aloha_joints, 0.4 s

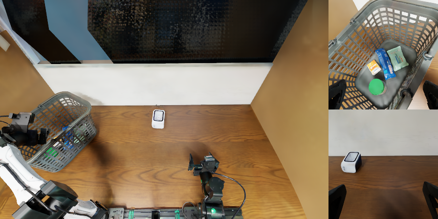R joints -4 1 1 -4 -8 1, 242 -241 195, 99 7 -8, 7 -100 0, 97. L joints 54 90 102 -59 31 45, 297 523 363, 75 18 -63, 6 -98 -21, 97. Camera -49 -47 916, 64 -1 -77, -2 -100 0
[0.938, 1.574, 1.777, -1.028, 0.534, 0.778, 0.99, -0.074, 0.025, 0.013, -0.070, -0.141, 0.019, 1.00]

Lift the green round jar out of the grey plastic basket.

[1.010, 1.936, 2.307, -1.235, 0.691, 0.928, 0.99, -0.074, 0.025, 0.013, -0.070, -0.141, 0.019, 1.00]
